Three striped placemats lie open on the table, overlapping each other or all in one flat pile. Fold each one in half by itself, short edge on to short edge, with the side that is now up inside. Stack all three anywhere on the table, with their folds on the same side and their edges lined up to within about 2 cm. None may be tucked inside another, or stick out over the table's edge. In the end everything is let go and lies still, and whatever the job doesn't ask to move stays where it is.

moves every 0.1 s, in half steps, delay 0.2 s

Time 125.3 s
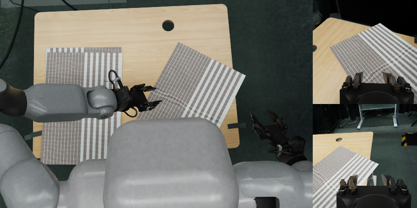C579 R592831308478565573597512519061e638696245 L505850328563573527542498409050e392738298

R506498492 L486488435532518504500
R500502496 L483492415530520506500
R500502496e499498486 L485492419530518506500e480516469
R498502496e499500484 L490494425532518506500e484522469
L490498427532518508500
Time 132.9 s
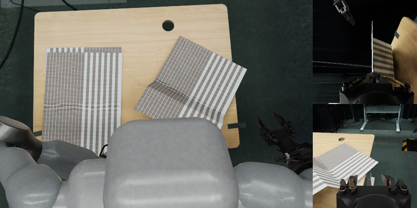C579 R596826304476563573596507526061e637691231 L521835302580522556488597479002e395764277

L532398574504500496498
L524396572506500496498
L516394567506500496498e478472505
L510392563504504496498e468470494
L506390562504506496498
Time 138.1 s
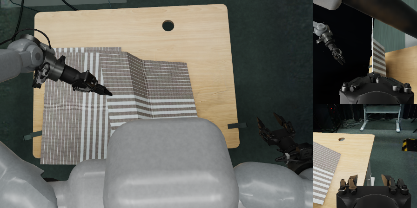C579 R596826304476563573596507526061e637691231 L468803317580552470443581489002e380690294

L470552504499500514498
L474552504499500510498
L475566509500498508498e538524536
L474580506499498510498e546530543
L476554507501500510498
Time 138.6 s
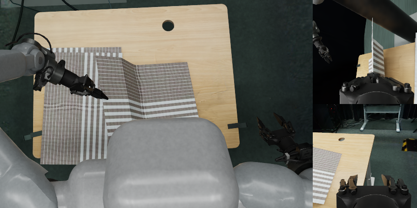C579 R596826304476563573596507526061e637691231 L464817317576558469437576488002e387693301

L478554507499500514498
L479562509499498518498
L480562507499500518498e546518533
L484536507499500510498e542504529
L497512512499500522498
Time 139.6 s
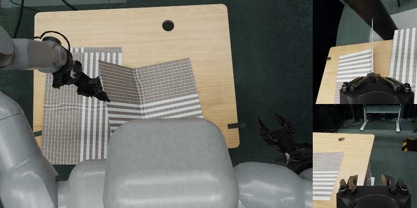C579 R596826304476563573596507526061e637691231 L463834318554577467416552483002e408690315

L490502497
L494500502
L496500504
L496500504
L496500504
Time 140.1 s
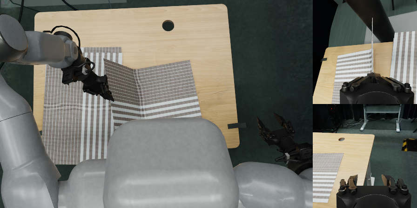C579 R596826304476563573596507526061e637691231 L466831318546581464411543484002e418684318

L498500504
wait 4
L526488508497500512540
L551476511497498524540
L566470510497502524540e558466505
L564478502497502520520e534486502
L576482506497500516508
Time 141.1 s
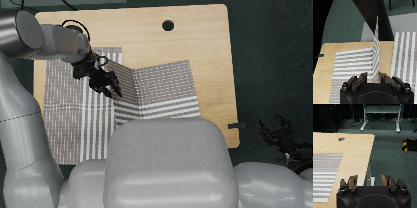C579 R596826304476563573596507526061e637691231 L471828321537586464407532482035e428680319

L582484511499502516500
L551490515501502510500e514508505
L549500519506500508500e484522505
L563506518506496506500
L587506513508500504500
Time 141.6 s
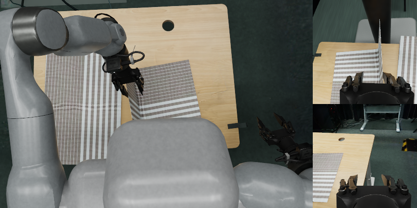C579 R596826304476563573596507526061e637691231 L486825322523590462403517482048e438678320

L553506515506500504500e500530508
L551512513508500502500e483544511
L563520518512496501500
L581524513512498501500
L550516509508500502500e496546508
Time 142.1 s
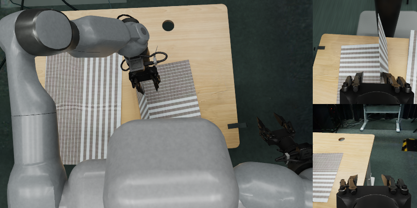C579 R596826304476563573596507526061e637691231 L500827326518593468403513481048e439685322

L541526510508498498500e485558509
L549542513510496497500
L556552507510498499500
L555554511512498497500e502586504
L553556513512496495500e492594500
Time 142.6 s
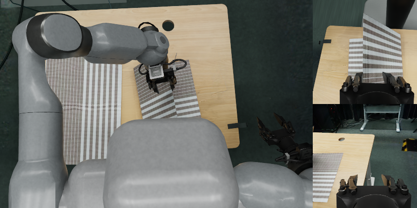C579 R596826304476563573596507526061e637691231 L512835328517596477403513482048e442697324

L542542506506496496500
L540544506506496496500
L543552515510496495500e499584488
L534546506508496494500e491580487
L526548506504496494500
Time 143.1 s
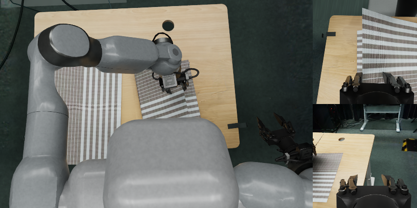C579 R596826304476563573596507526061e637691231 L522846330520597486403517482048e444713324

L523558509504498496500
L522568507506498496500e504586474
L522568503504496496500e498590468
L536544508509494486500
L549518515517492479500
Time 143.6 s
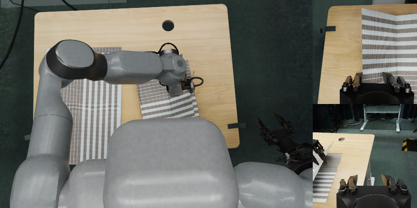C579 R596826304476563573596507526061e637691231 L530861331524597492404522484049e443733320

L524462507517492475500
L501418486514496473500e391500488
L467404480512496471500e355496475
L456412465506492466500
L443444455503488476500
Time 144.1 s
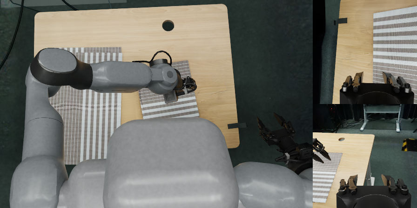C579 R596826304476563573596507526061e637691231 L534858335539592507410539483049e433739316

L442464461503484482500
L445476455501482484500
L460490464498488492500
L464490462500488492500
L454484465505480490500e435514444
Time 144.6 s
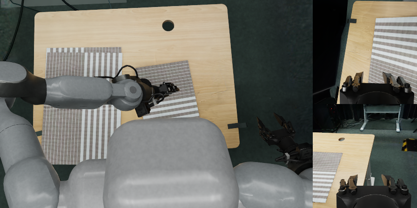C579 R596826304476563573596507526061e637691231 L519845330554582519422557474049e404738307

L433492454501476490500e424516429
L470490464498488492500
L468488472500486494500
L454486469504480492500
L437492454502476492500
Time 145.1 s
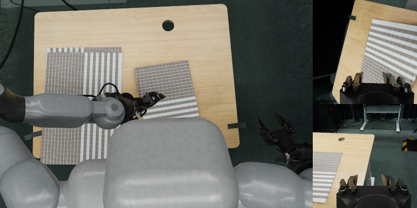C579 R596826304476563573596507526061e637691231 L506844323555578528430562464049e390739295

L441494450502476492500e443516413
L441492452503476490500e445516407
L440492456503476490500
L442492459504476492500
L442494457504476492500e465506414
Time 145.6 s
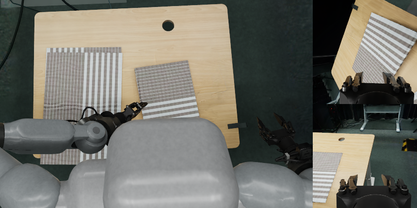C579 R596826304476563573596507526061e637691231 L489841315552573545445569453049e377741276

L441496452504476492500e467506408
L438498458506474494500
L442498459506474494500
L442500459506476492500
L436504458504474494500
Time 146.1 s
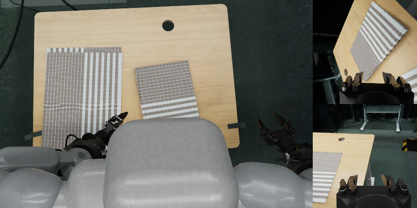C579 R596826304476563573596507526061e637691231 L473841306545567560460575447049e369741255

L432512462504472498500e497502374
L428516464504472498500
L426520462506472498500
L426522460506474500500
L428524458504474500500
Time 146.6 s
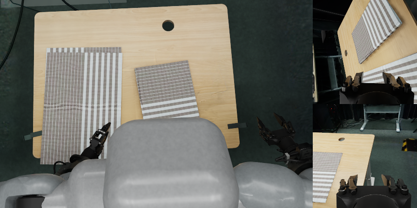C579 R596826304476563573596507526061e637691231 L459841297533560572477580444049e367742228

L428526458504474500500e521496419
L432526456506474502500e527500423
L431530452506474502500
L454522467502484502500
L460526464504488502500
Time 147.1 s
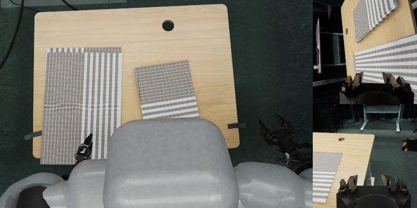C579 R596826304476563573596507526061e637691231 L443845287516555582491583446049e372742207

L454524457510484501500e540506428
L446540437508482502500e553506413
L454528457504486504500
L470532458506494502500
L481536449514496501500
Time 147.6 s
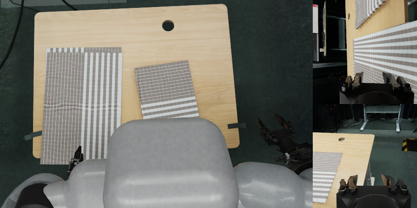C579 R596826304476563573596507526061e637691231 L434851277505550587499587450049e381744193

L480550431512496503500e565526444
L483538449506498504500e553516453
L480534461506498504500
L488528469510500503500
L492532469508500502500
